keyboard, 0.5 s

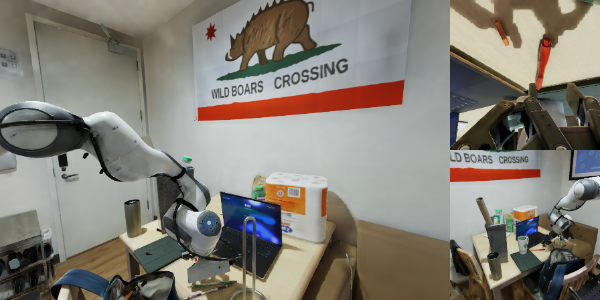R -124 514 679, -22 75 62, -94 0 -33, 38. Camera 582, 0 12 99, 100 2 0

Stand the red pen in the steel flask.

> x1
